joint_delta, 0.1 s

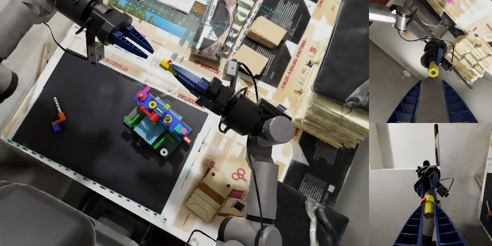R joints -47 -40 25 -65 -152 69 -94, 465 -24 316, 11 97 20, -1 20 -98, 17. L joints -76 49 -46 -45 151 87 -49, 474 56 338, -11 -97 -21, 71 7 -70, 37. Camera 229 -168 971, 19 10 -98, 44 -90 0

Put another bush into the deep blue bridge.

R493505497508498505496484 L500500500500500500500501
